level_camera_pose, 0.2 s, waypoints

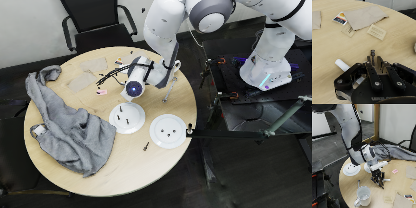R -106 907 723, -4 72 69, 100 -1 7, 24. Camera 925, 0 85 53, 100 0 0
R474727431496572569600499507024

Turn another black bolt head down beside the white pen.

R474727431496572569600499507000
